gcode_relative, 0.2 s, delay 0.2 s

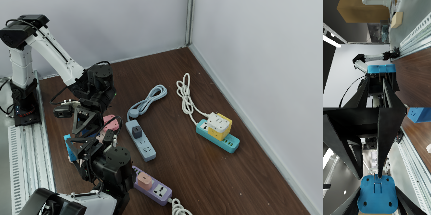R 137 -25 203, -61 79 -1, -5 -5 -100, 65. L 160 13 214, -65 -76 0, 0 0 -100, 31. Camera 185 -572 896, 24 64 -73, 94 -35 0

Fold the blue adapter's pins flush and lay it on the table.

T1 G91 G1 X4.6 Y-0.5 Z-0.4 A0.0 B-0.2 C-2.1 S23.6
T2 G91 G1 X4.6 Y6.5 Z0.3 A-0.1 B-0.1 C4.3 S40.4
